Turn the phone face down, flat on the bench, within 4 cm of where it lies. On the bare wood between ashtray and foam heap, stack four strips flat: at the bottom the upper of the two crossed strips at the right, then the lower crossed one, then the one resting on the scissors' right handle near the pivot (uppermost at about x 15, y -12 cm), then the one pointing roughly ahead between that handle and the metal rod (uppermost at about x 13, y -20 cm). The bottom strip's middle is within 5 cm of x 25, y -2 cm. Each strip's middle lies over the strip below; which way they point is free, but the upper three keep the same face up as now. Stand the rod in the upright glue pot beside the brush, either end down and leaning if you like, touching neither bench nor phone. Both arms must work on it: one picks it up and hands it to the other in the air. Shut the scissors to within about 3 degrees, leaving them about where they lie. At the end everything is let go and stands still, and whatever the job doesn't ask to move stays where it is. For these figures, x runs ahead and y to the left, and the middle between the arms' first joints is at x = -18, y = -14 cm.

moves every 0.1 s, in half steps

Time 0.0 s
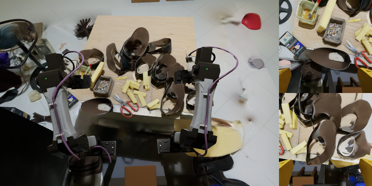C562 R559670359498589546600501502093 L421667354498587549600500504093

L488518499505492487495
L476538498512484475495
L468552497517478464492
L470542501526478461495
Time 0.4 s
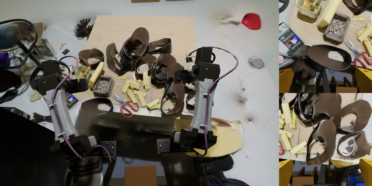C562 R559670359498589546600501502093 L415676351503588548598489515086

L477528512534480460492
L477526516536480458495
L478528518536480458492
L478528518536480458495
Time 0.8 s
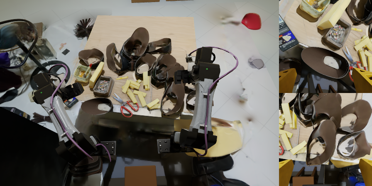C562 R559670359498589546600501502093 L409686350511581557590468528076

L477526516536480458492
L475524516536480458494
L473522517536480460492
L473524517536480460495
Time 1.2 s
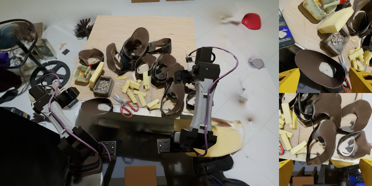C562 R559670359498589546600501502093 L403695350517571568577447536067

L473526517534480458492
L470530517534480458494
L467532515534478456492
L465534513532478457495
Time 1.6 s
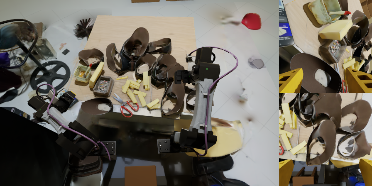C562 R559670359498589546600501502093 L398703350519559578558429540057

L465532513532478457492
L463530514534478458494
L463530512534478458492
L461530512534478460495
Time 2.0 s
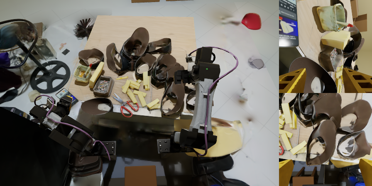C562 R559670359498589546600501502093 L392713350518547586534415539048

L461524512533480465492
L465516511529484469494
L469506509528486475500
L479492508523492484500
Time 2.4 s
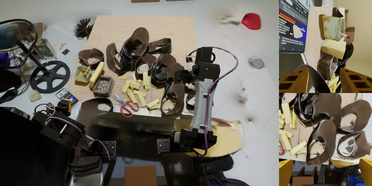C562 R559670359498589546600501502093 L387720350514536592515407534041

L484492506521494486495
L488494505519496488495
L490502503515496486500
L492504501513498487500
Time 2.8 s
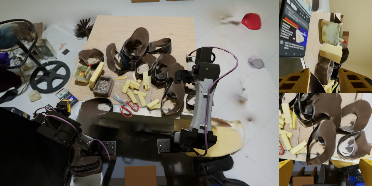C562 R559670359498589546600501502093 L385721351511531594508405530037

L492500501513498489500
L492502501513498489500
L496506500513498487500
L500500500511500491500
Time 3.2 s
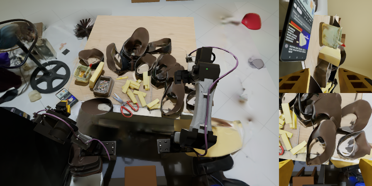C562 R559670359498589546600501502093 L383723351510527596502404527037

L502494500510502495500
L504488500508504497500
L504492500506504497500
L506494497506504497500
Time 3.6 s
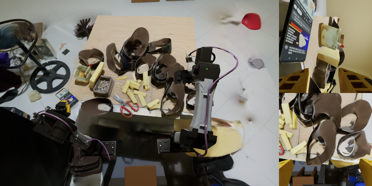C562 R559670359498589546600501502093 L382723351509526596501403526037

L506494497506504497500
L506496499504504498500
L506500499
L504502500
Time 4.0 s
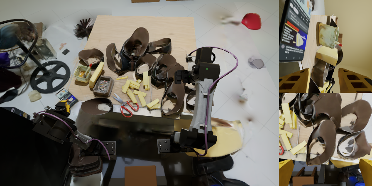C562 R559670359498589546600501502093 L383722351511523597501403524037

hold
hold
hold
hold
L508530495504500500500
